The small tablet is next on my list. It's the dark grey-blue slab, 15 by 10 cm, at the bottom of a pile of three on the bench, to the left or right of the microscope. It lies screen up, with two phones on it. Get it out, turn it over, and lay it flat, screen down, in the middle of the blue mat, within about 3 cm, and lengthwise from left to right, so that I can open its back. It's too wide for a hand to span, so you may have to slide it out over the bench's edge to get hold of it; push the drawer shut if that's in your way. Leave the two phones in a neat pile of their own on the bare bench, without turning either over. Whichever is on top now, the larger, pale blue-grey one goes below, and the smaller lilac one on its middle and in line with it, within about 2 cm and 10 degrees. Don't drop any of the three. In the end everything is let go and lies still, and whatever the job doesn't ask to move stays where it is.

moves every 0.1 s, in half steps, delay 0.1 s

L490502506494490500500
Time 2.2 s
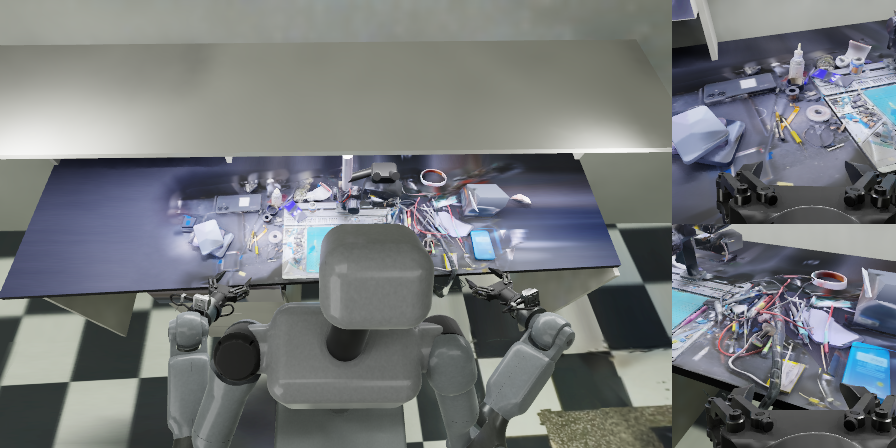C561 R617798368468558575592498540090e585780244 L422798368522557579596501473090e421757223

L480504513490480498500
L477500523488472498500
L471502527484466497500e337400536
L471512521476466499500e314384566
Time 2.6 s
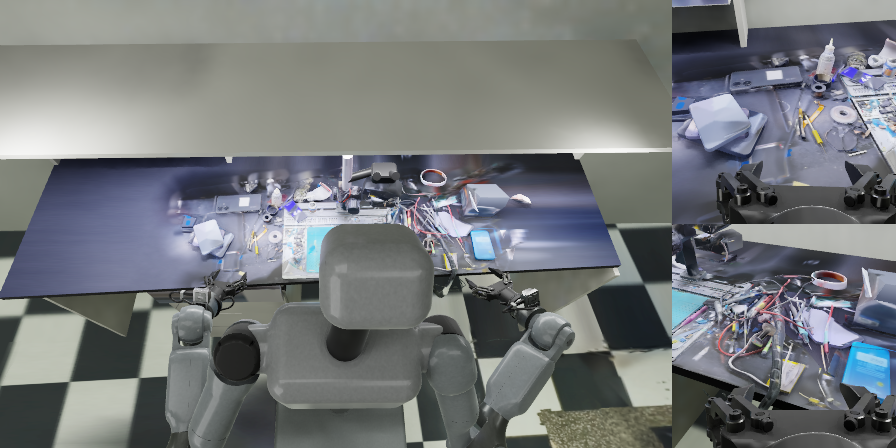C561 R617798368468558575592498540090e585780244 L416798372509562578599498490090e414755227

L467518519472464499500e345418591
L465516521474462499500e382462606
L465510523476462501500e416498609
L465506527480464501500
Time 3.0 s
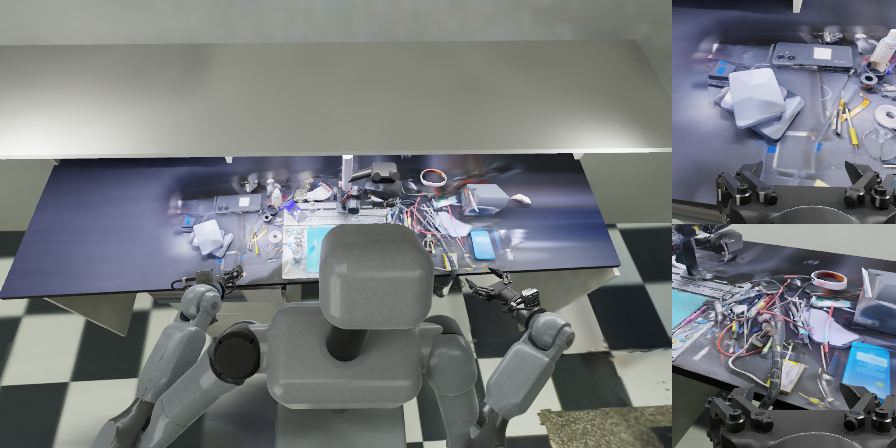C561 R617798368468558575592498540090e585780244 L409801375490575566598496518090e386742243

L465504531482464499500
L471504525486472498500e437454602
L479500521490482500500e443428582
L486504506494492502500
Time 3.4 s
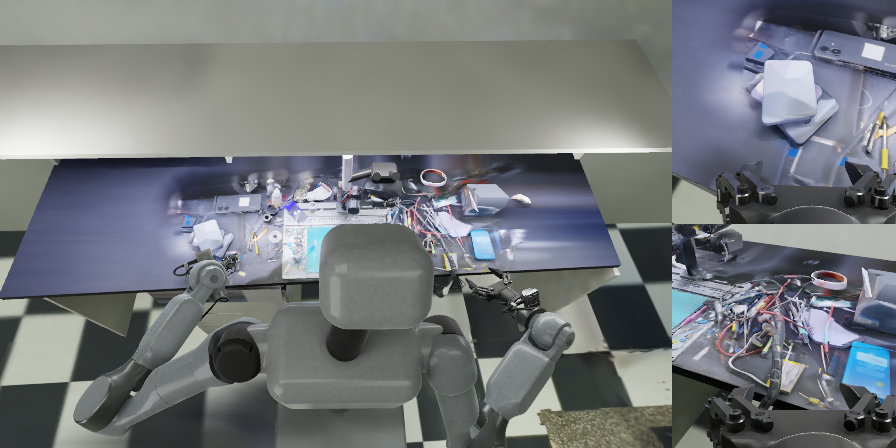C561 R617798368468558575592498540090e585780244 L403802380478582553591498541090e375740263

L492502502
hold
hold
hold
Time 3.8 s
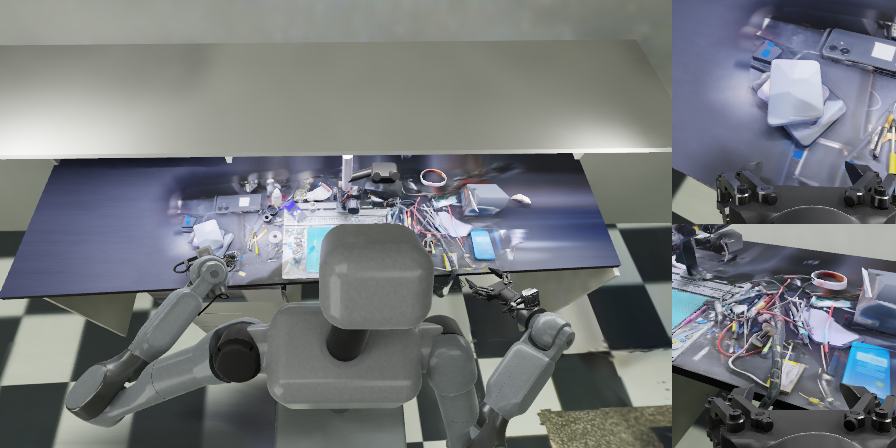C561 R617798368468558575592498540090e585780244 L402802381476582551590500543090e371735268

hold
L489508518
L479514537
L464522559e468438571
L458528571e465410591
L449528576
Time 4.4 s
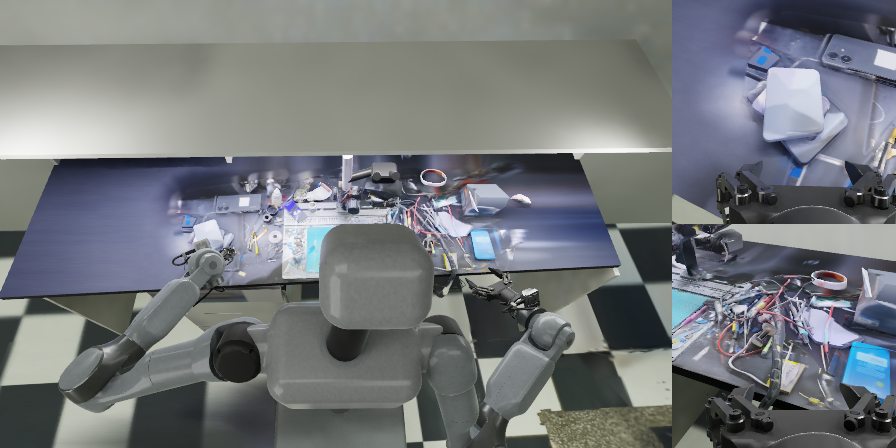C561 R617798368468558575592498540090e585780244 L398805390477583552591499542090e368726278

L446530574
L442528574500498506500
L442530572500500506500
L458528553
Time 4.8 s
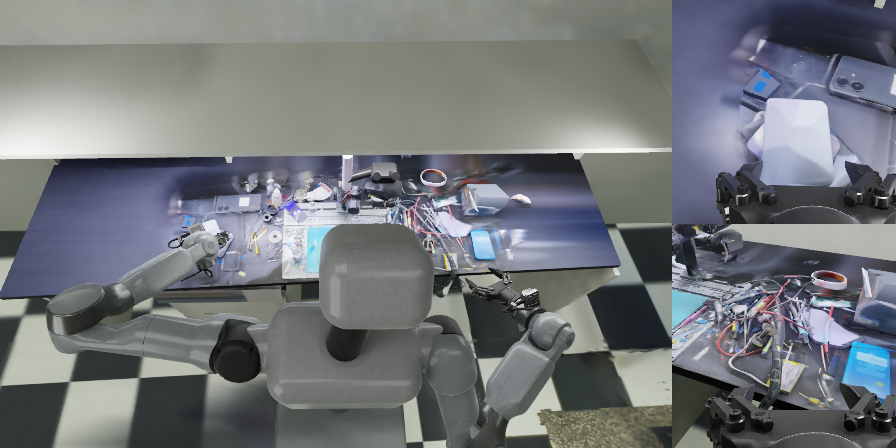C561 R617798368468558575592498540090e585780244 L389811406477582552590499543090e366701303

L467516541
L485506521
L494500508
hold
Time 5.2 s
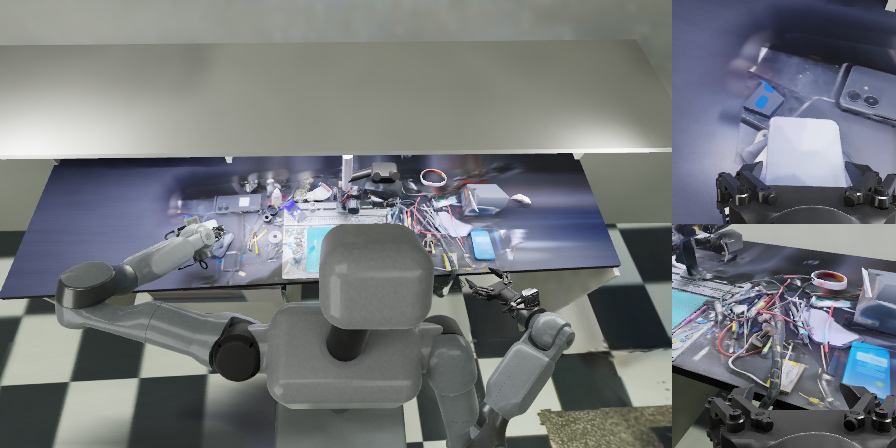C561 R617798368468558575592498540090e585780244 L384814412476582552590500543090e369696313

hold
L500498504
L500498504
hold
hold
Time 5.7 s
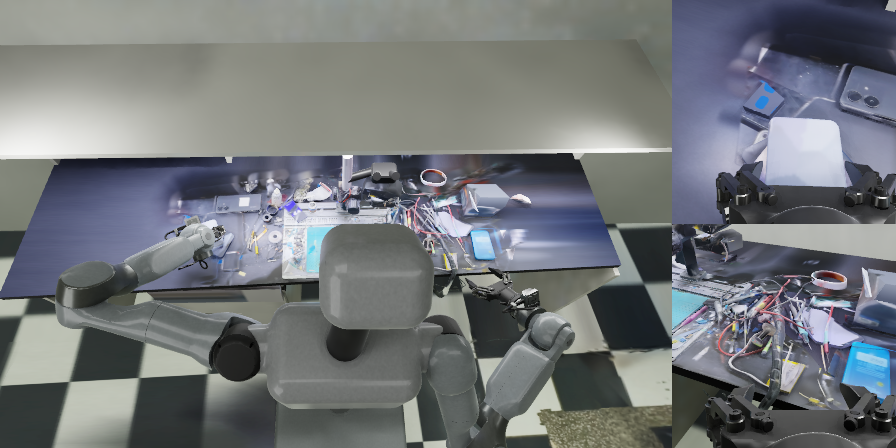C561 R617798368468558575592498540090e585780244 L384814412476582552590500543090e369696313

hold
L502500500
L504502498
L502506498
L502510498
L502512498
L500512500
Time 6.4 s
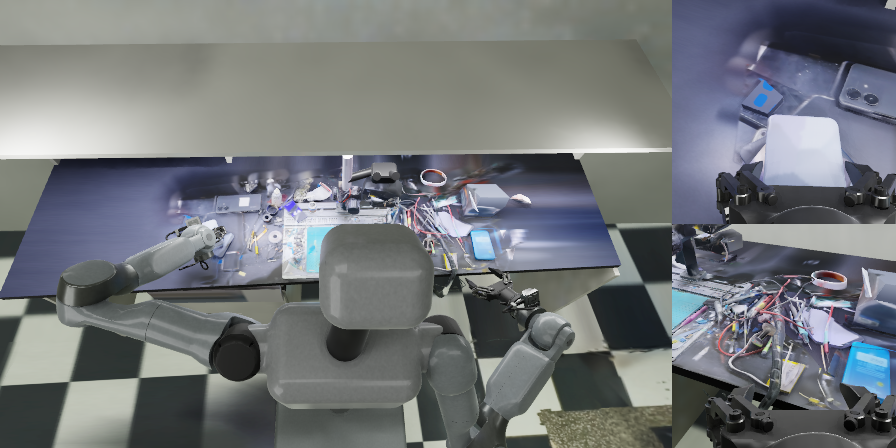C561 R617798368468558575592498540090e585780244 L385816412476582552590500543090e369696314

L500512500
L500512500
L500508500500500500483
L498502500500500500483
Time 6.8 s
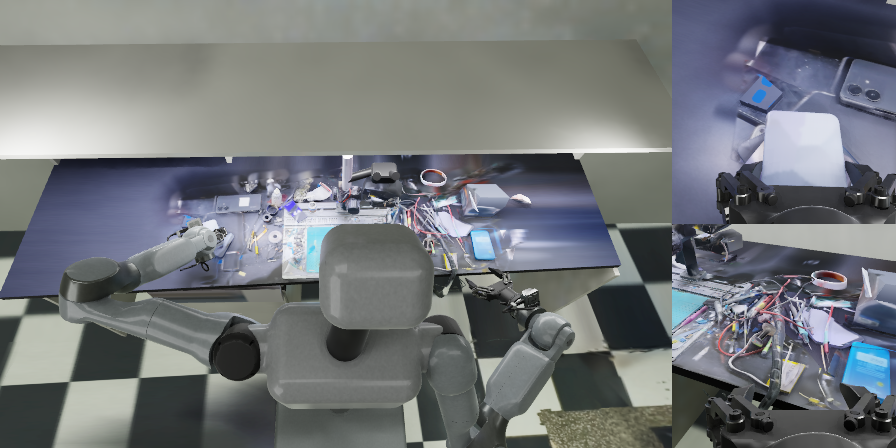C561 R617798368468558575592498540090e585780244 L385818412476582552590500543087e370696316

L498500500500500502488
L498500498500500502488
L500500498500500500488
hold
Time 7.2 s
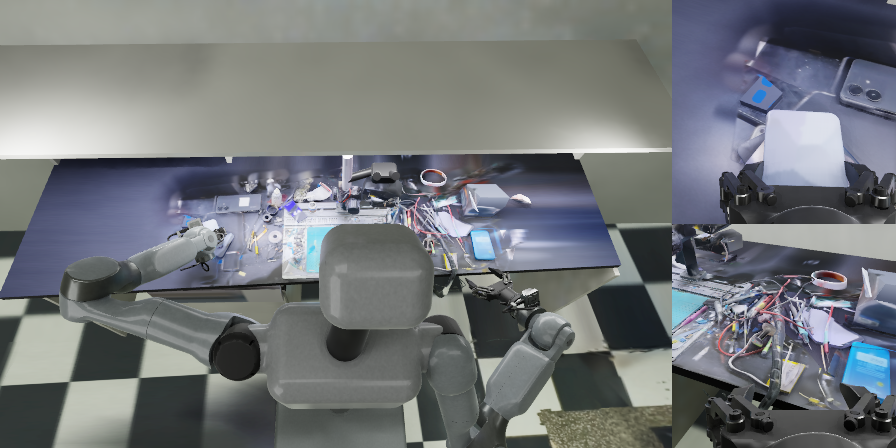C561 R617798368468558575592498540090e585780244 L385818412476582552590500543085e369696315

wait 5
L498486500
L498472500
L466472495500496500490
L438480488500490500490
L405490479500484500490
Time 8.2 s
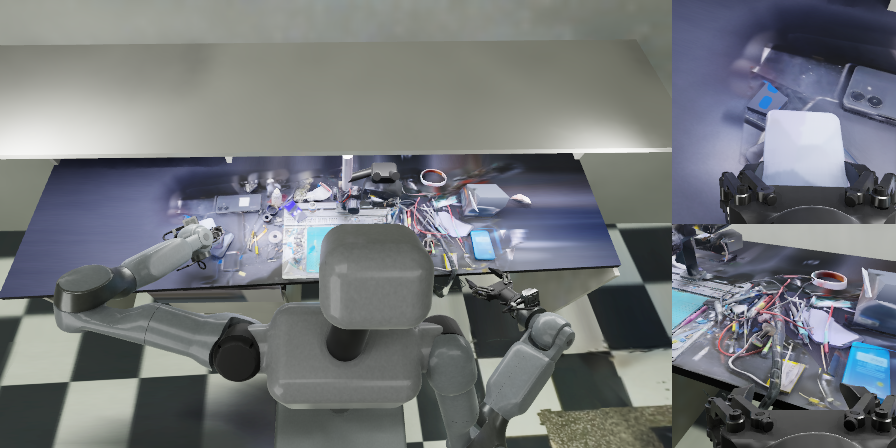C561 R617798368468558575592498540090e585780244 L381814411475582551590500544085e368698309

L395494480502484502490
L387498478502484502490
L391500476500484500490e493582422
L389496478502482500490
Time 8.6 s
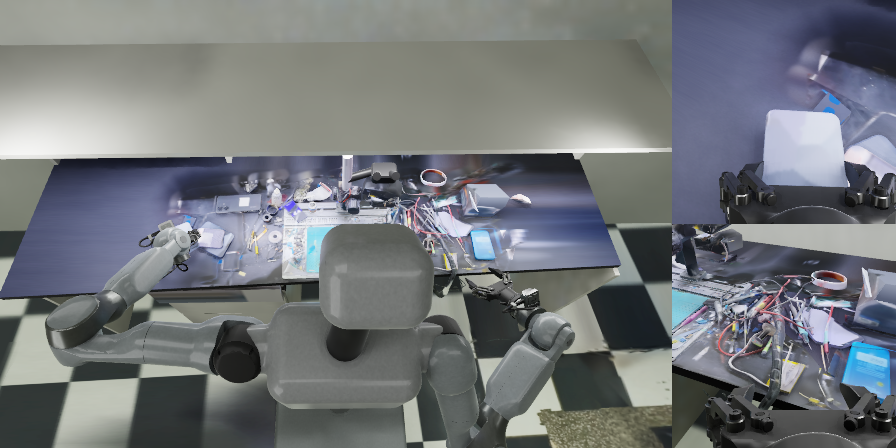C561 R617798368468558575592498540090e585780244 L361814406470582548585500552085e365708295

L385494476502480500490
L391498480502482500490e505550466
L397498482502484500490e505538478
L432518488502488500490
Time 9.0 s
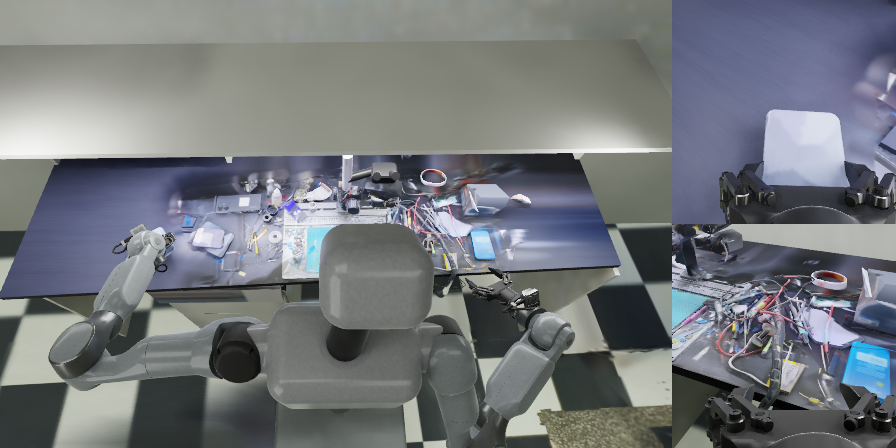C561 R617798368468558575592498540090e585780244 L340813401465582545579500562085e365718286

L456532494500494502490
L482544495
L486548492
L492534490e502450552
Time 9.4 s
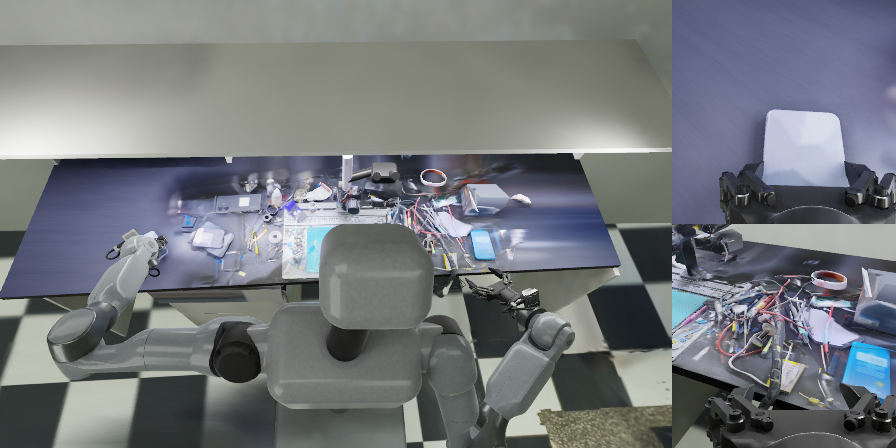C561 R617798368468558575592498540090e585780244 L333820401464582545576498565085e365712292

L492518490
L494506498500500500514
L496500502500500500506
hold
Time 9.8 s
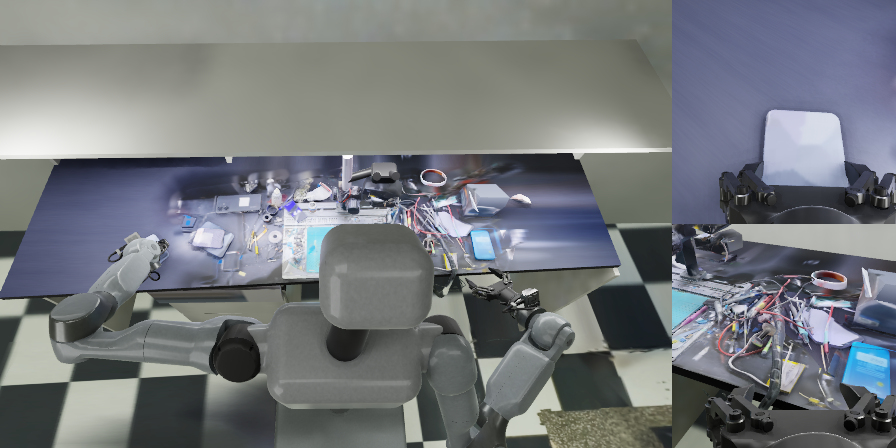C561 R617798368468558575592498540090e585780244 L332823400463582544577500564087e365707297

hold
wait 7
L500482500
L500464500
L512450504502498498500
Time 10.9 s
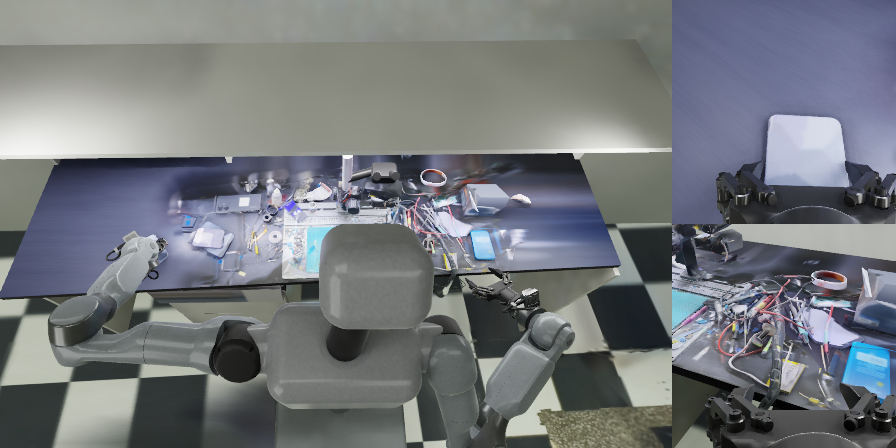C561 R617798368468558575592498540090e585780244 L331821399462582543576501565089e365709295

L524444507504496496500e508588436
L559454524506482496500e498480514
L585476523502470500500
L603496516498472502500
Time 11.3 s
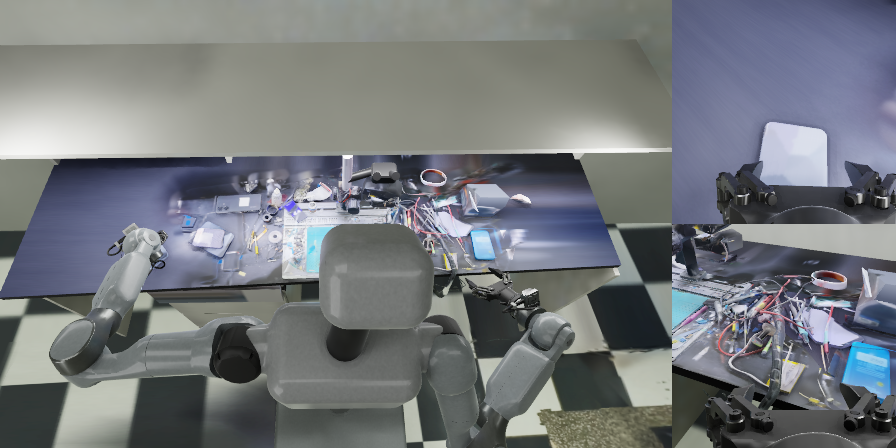C561 R617798368468558575592498540090e585780244 L338811402459582541568497573089e366716290

L602508509494472504500
L606514506494470500500
L607504516498470498500
L603502518498470500500e529508589
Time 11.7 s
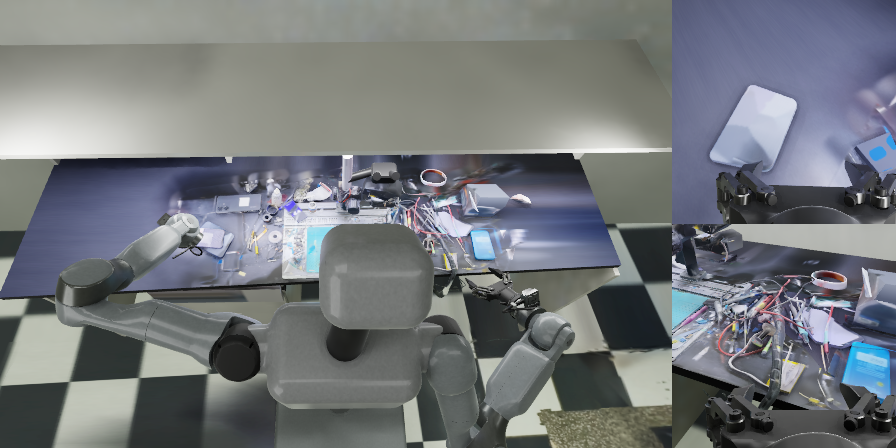C561 R617798368468558575592498540090e585780244 L357811405449582528548499588089e370695316

L603502516498468500500e531522585
L607504520500468498500
L601500523500468500500
L575500517500476500500e532530559
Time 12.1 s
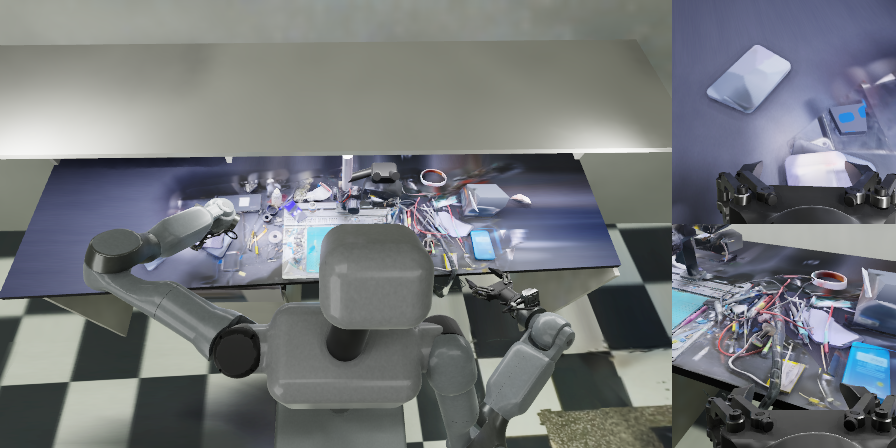C561 R617798368468558575592498540090e585780244 L378811408444582514524500597089e377697334

L554502512500482498500e519532535
L522502505500490498500
L508500506
hold
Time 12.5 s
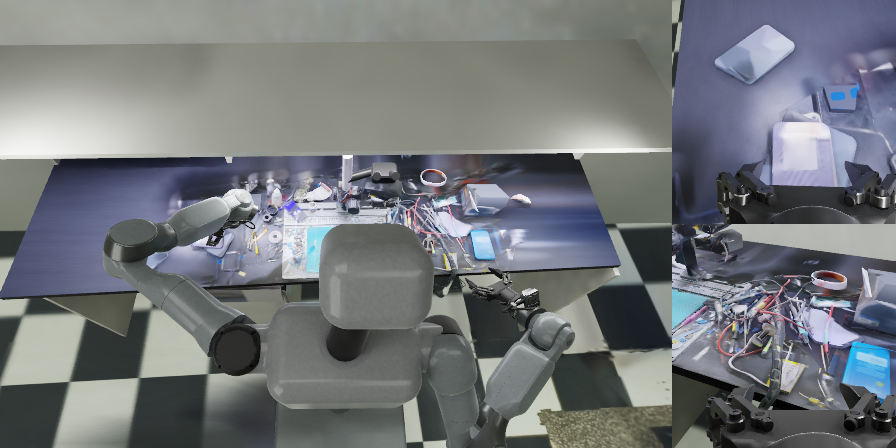C561 R617798368468558575592498540090e585780244 L387811410443582508514500599089e382701342

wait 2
L488516500500496500500
L478534503500494500500
L480538503
L490532504500498502500e494546496
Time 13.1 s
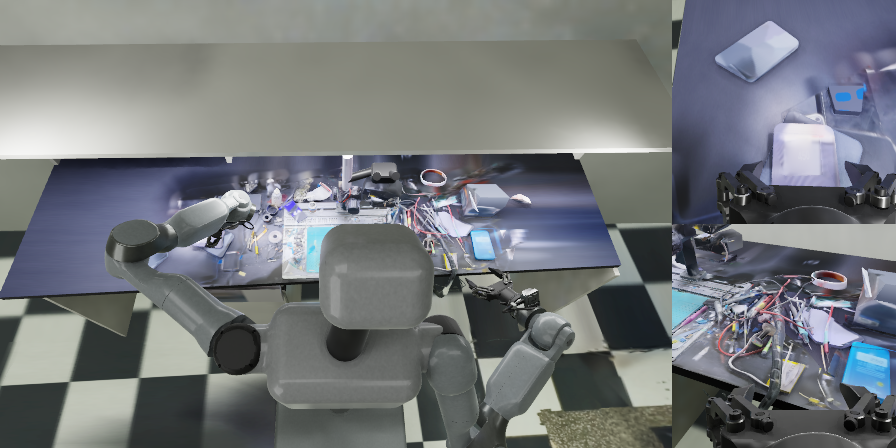C561 R617798368468558575592498540090e585780244 L385815410443582506511500599089e382704342

L500522504e492548492
L502520498
L500508500500498498472
L498500502500500500472
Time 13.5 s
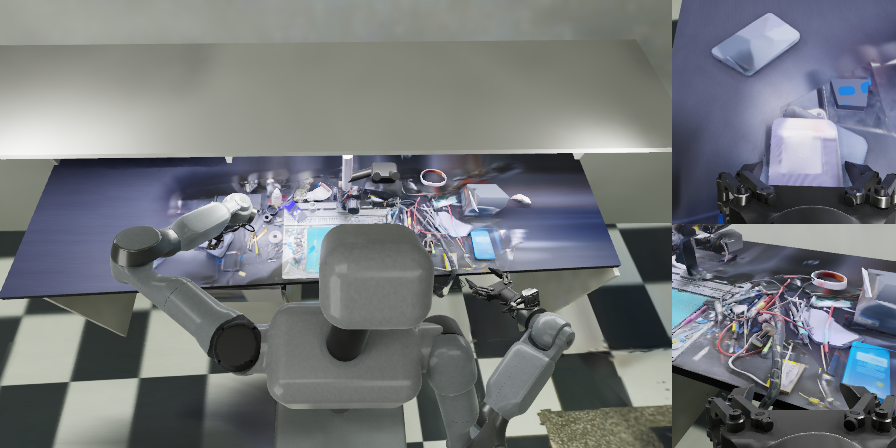C561 R617798368468558575592498540090e585780244 L384819410443582506510500599085e381710342

L500498502500500500480
L500500502500500500488
L498500500500500500488
L500500502500500500488
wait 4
L500486500
L498472500
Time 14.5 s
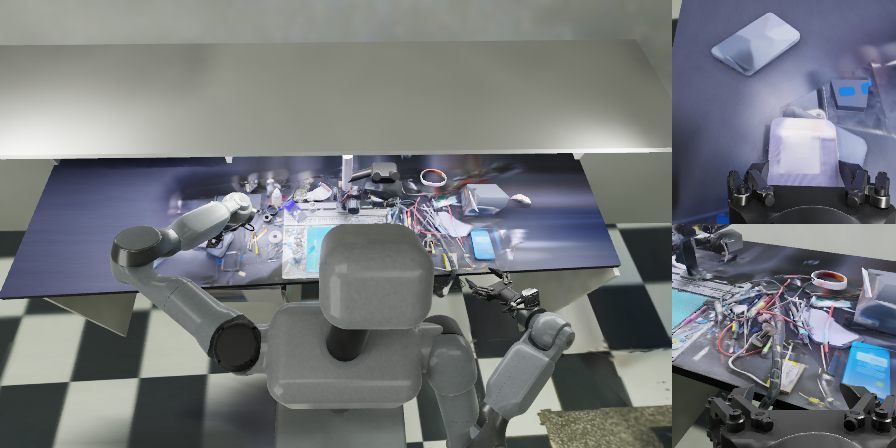C561 R617798368468558575592498540090e585780244 L384819411443582505510500600075e381710341

L464472493502516500490
L429482484502530500490e445508408
L405496469500536500490e438514384
L407502473500540498490
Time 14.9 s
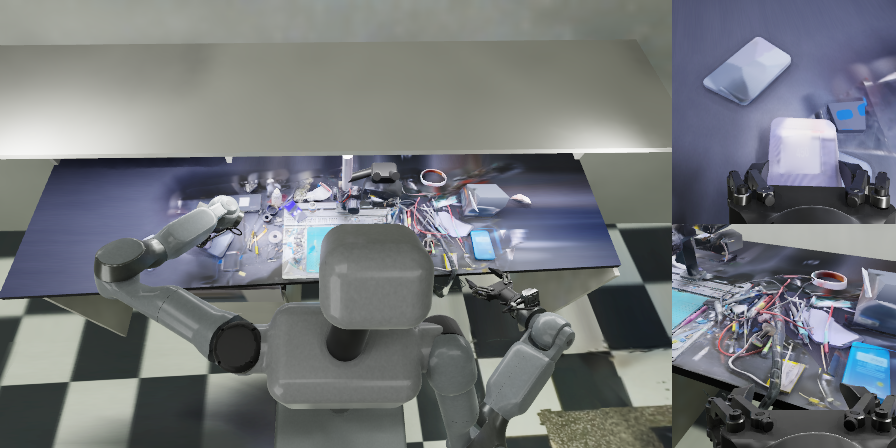C561 R617798368468558575592498540090e585780244 L374815409444582514525500597075e374709330

L403500475500540500490
L399500471500538500490
L399500471500538500490
L397498474500538500490
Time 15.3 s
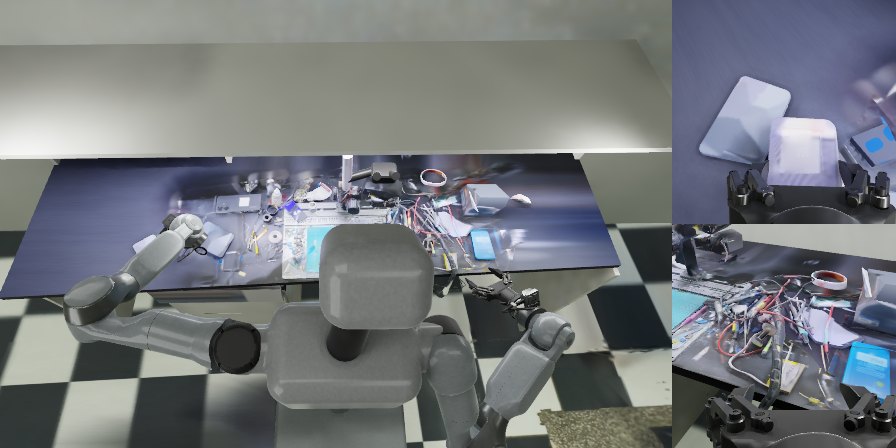C561 R617798368468558575592498540090e585780244 L354815405452582531554500584075e366711307

L397500474500538500490
L397502474502538500490
L429516480502520500490
L457530485500504500490
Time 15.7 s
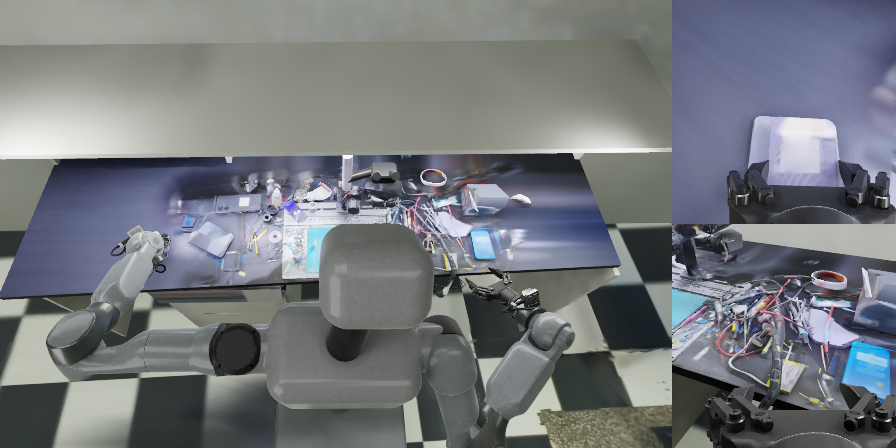C561 R617798368468558575592498540090e585780244 L335816400462582543575500566075e365713290

L490524500
L494514498
L498506500500500502516
L500502502500500500516
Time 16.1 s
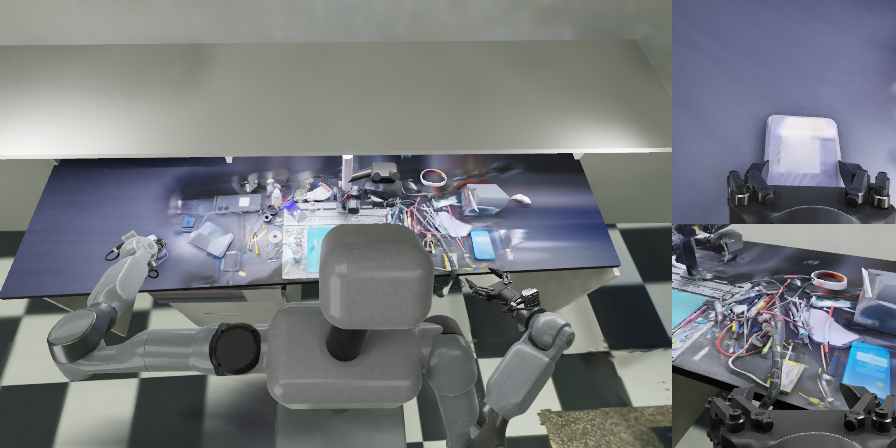C561 R617798368468558575592498540090e585780244 L332820399463582544577500564076e365713290

L498500500500500500513
L498500498
hold
hold
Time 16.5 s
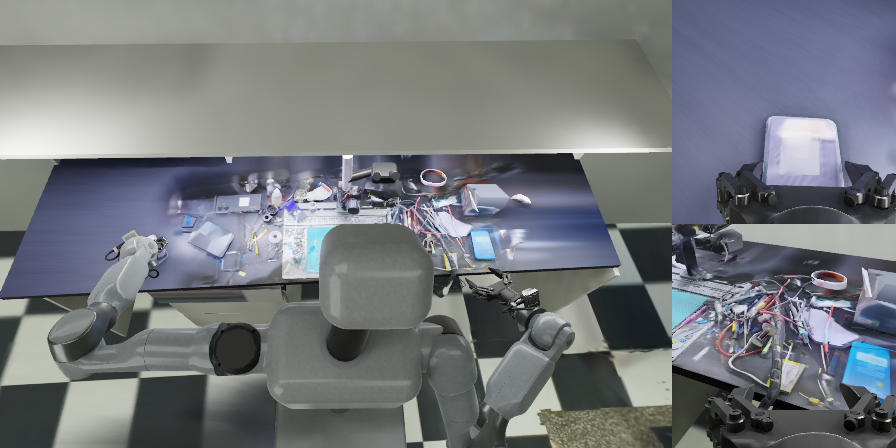C561 R617798368468558575592498540090e585780244 L332820400463582544577500564089e365713290

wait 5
L500482500
L500466500
L526460511502514500500
L553464516502530500500
L583480519502548498492
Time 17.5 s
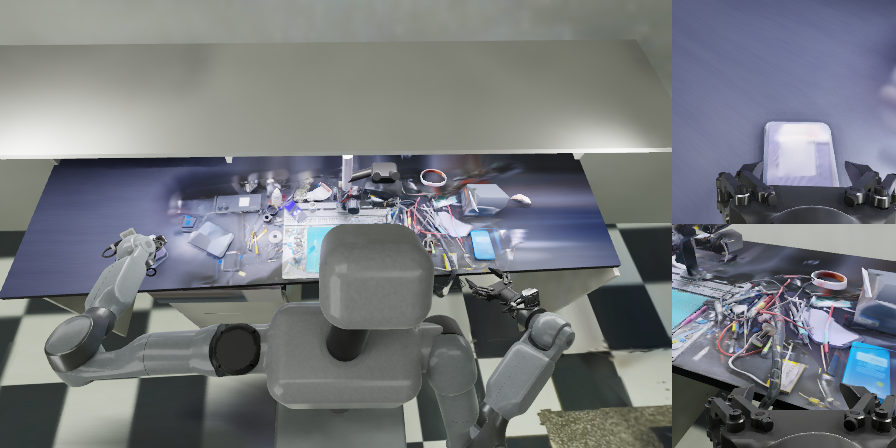C561 R617798368468558575592498540090e585780244 L335815400466582546581501558089e365714287

L599492525502560498492
L607500520500564498488
L607502518500564500492
L603502518500562500490
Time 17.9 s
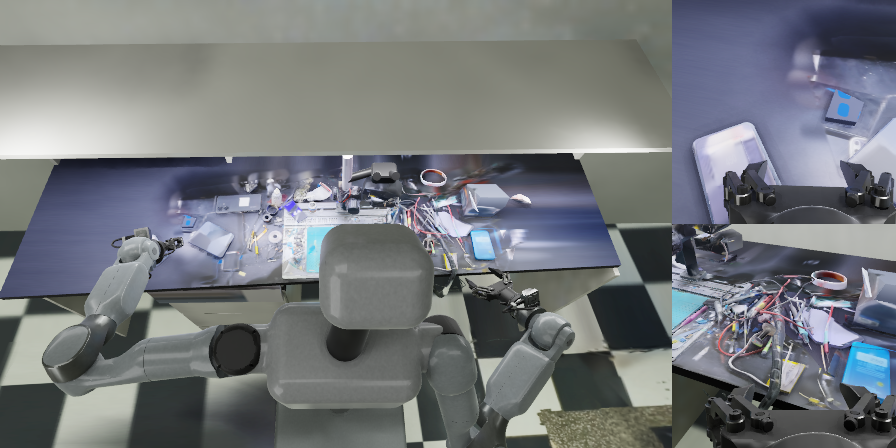C561 R617798368468558575592498540090e585780244 L355813404490582557598500518078e365715283

L605502520500562500493
L603498524500562500490
L599500523500562500493
L575500519502548500493
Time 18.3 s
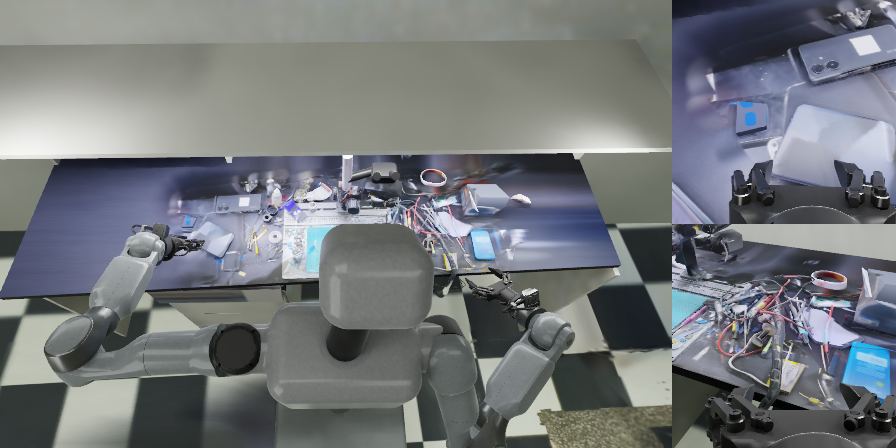C561 R617798368468558575592498540090e585780244 L377814408517582555596500471067e365714288

L550500512500534500500
L522502505500516500500
L506502504
hold
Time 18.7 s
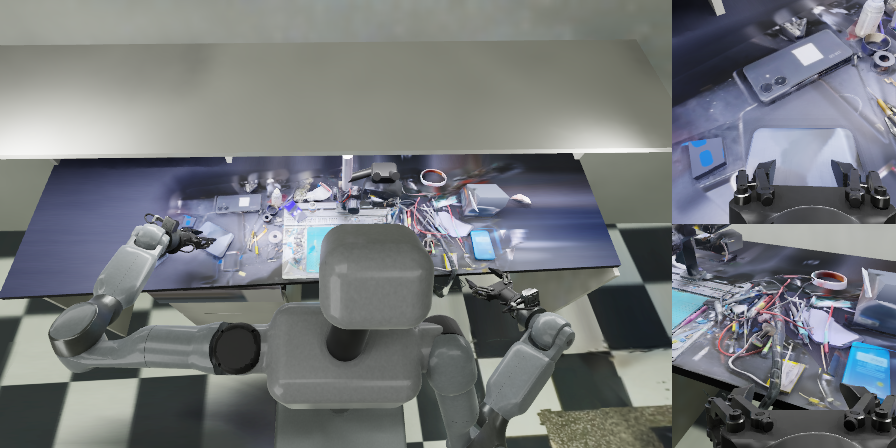C561 R617798368468558575592498540090e585780244 L387813410528582551588500452062e365713294

hold
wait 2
L511502522
L523504543
L540506569
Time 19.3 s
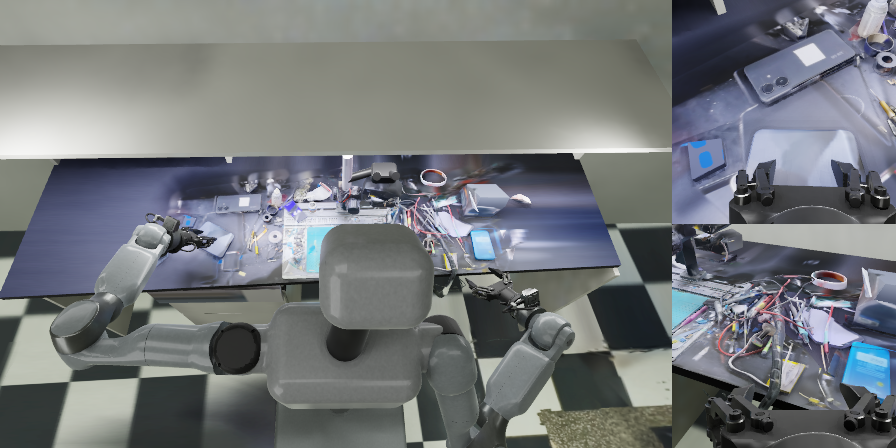C561 R617798368468558575592498540090e585780244 L388814413528582551588500453062e365712297

L547508580498502502500
L534518561
L517528535
L498536510
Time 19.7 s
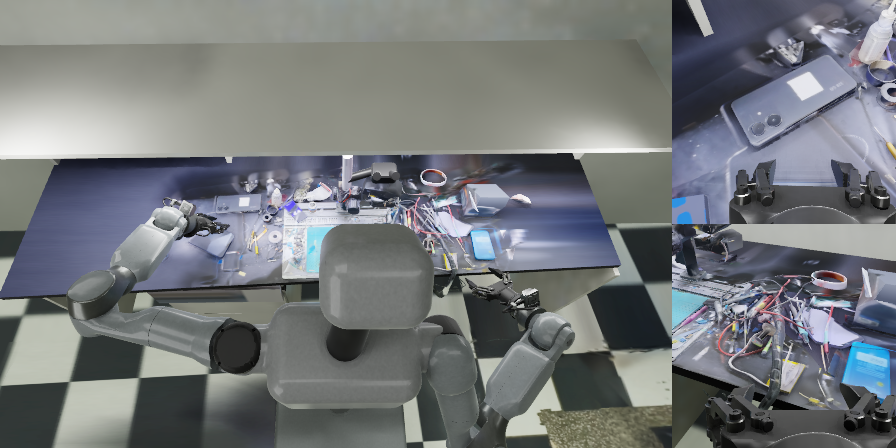C561 R617798368468558575592498540090e585780244 L396816426528582550587500451062e367711313

L498536500
L492522488
L489508480
L487500470
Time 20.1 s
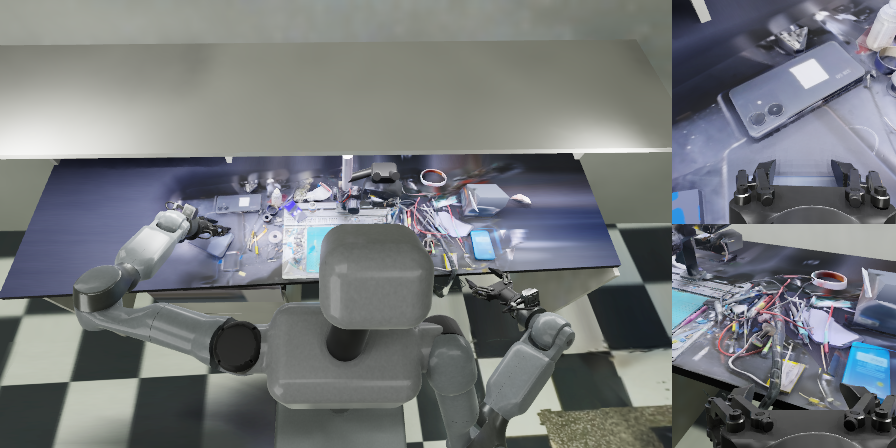C561 R617798368468558575592498540090e585780244 L395822425527582550588500452062e368712315

L487500460
L486502454
L486502452
L486502452
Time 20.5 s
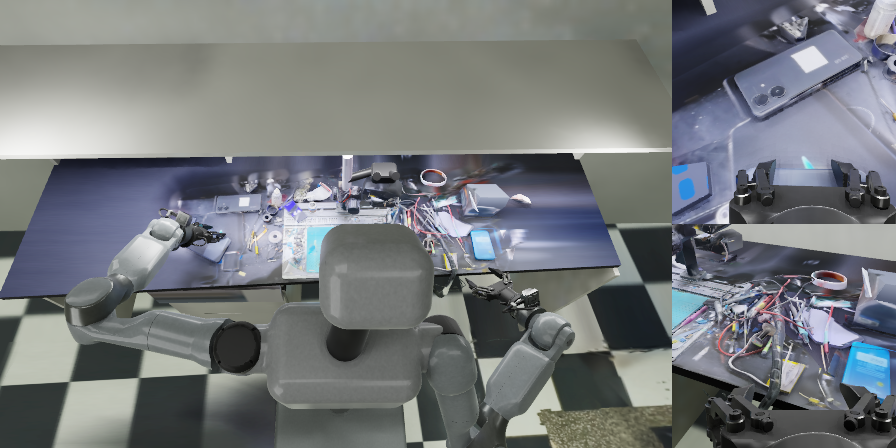C561 R617798368468558575592498540090e585780244 L391821418527582551588501452062e366712307

L486504452
L486504452
L486504452
L484502453
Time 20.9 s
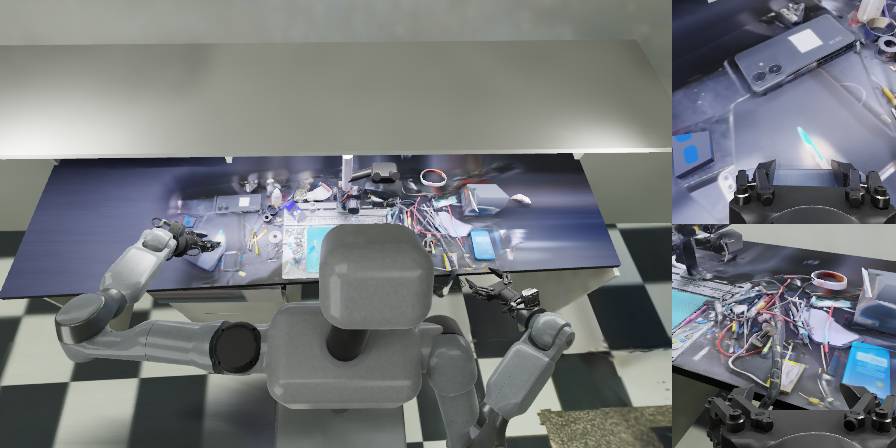C561 R617798368468558575592498540090e585780244 L388821410527582551588501452062e365712298

L484502453
L484502453
L486502454
L487502456
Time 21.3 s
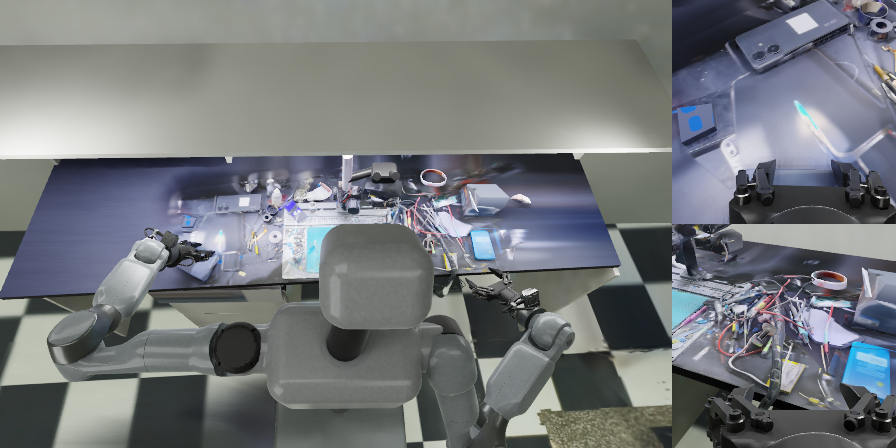C561 R617798368468558575592498540090e585780244 L384821401527582550588501452062e365713289

L487500456
L485498457
L485500457
L485500459
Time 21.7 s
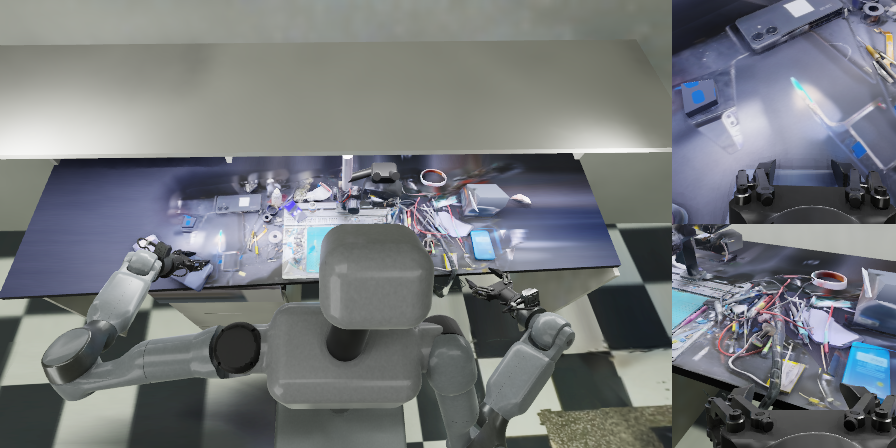C561 R617798368468558575592498540090e585780244 L380821392527582550588500452062e366715280

L487500456
L489500466
L493500474
L498500488
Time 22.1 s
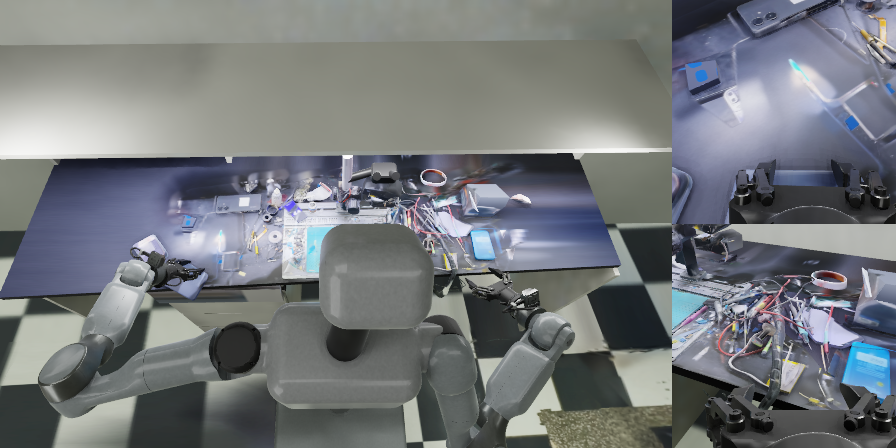C561 R617798368468558575592498540090e585780244 L377822384527582550588500452062e367715273

L500500496
hold
hold
L506488504
L508478510
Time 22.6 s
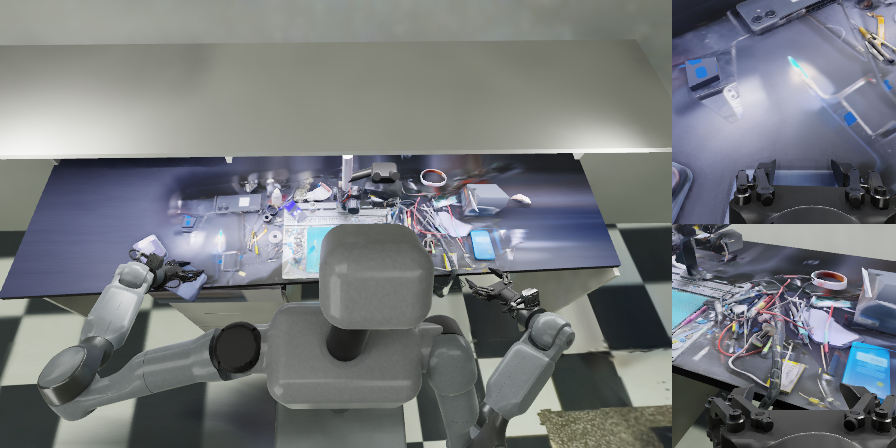C561 R617798368468558575592498540090e585780244 L377821383527582550588500452062e367715271

L506454508
L504436502
L499448468507476484495
L500470436509452468495
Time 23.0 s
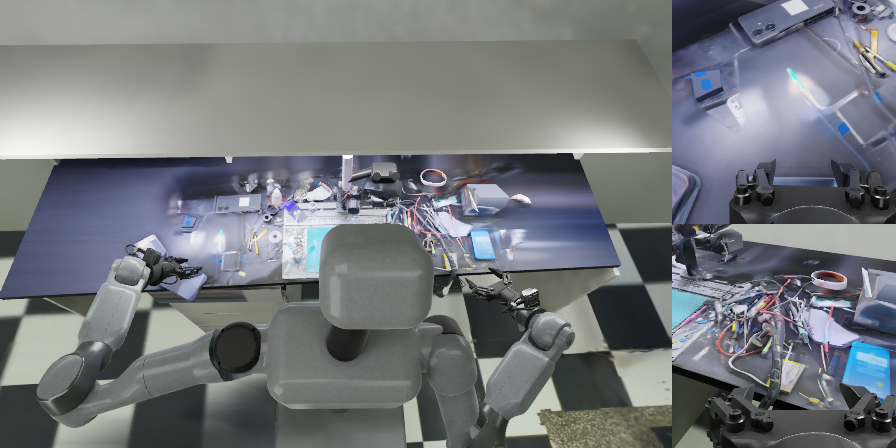C561 R617798368468558575592498540090e585780244 L378813383528581551589498454061e369716265

L493494404505440462492
L501494406507442462494
L501494404507442464492
L499494404507440464494
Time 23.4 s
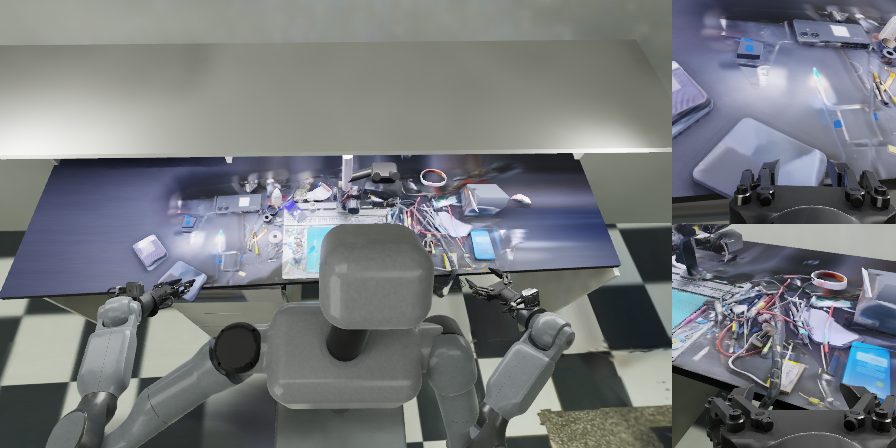C561 R617798368468558575592498540090e585780244 L376810365523571566596474494052e382719240

L501494406509442462492
L501496404509442462494
L499496426505454472494e576480441
L502498448503468480500e547470464
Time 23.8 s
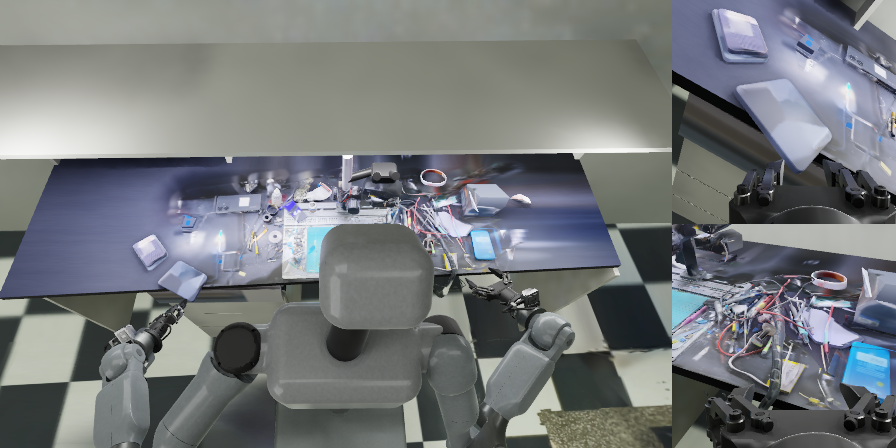C561 R617798368468558575592498540090e585780244 L375809345510563577581449530044e402721220

L503498478502486490500
L502502492
hold
hold
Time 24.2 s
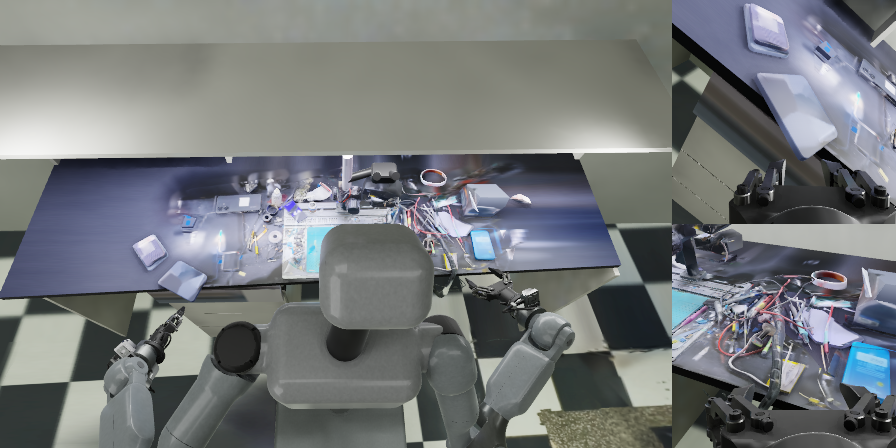C561 R617798368468558575592498540090e585780244 L375809340506561579574444538041e408719216

L498504504510494490500
L494508506517488479500
L486520500525482467500
L482522503533478459500e506560508
L480528503535474457500e508570512
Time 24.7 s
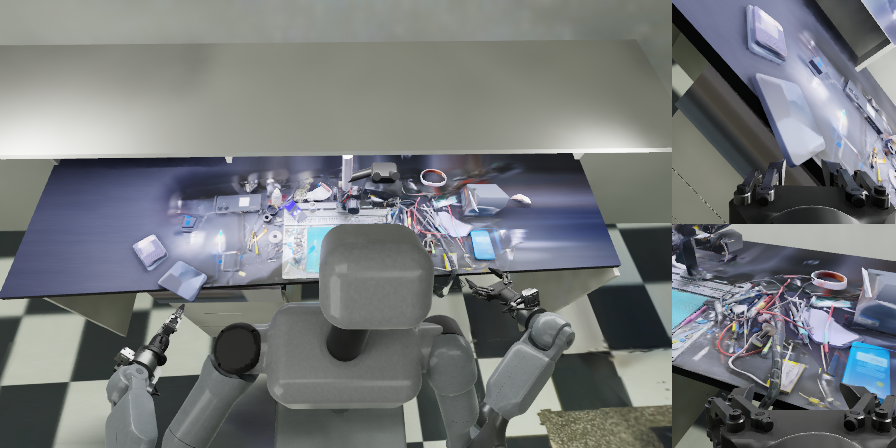C561 R617798368468558575592498540090e585780244 L375809343510546588559426533041e409726217

L480530503533476457500
L484532505535476457500
L482534507535476457500
L489540516531478459500
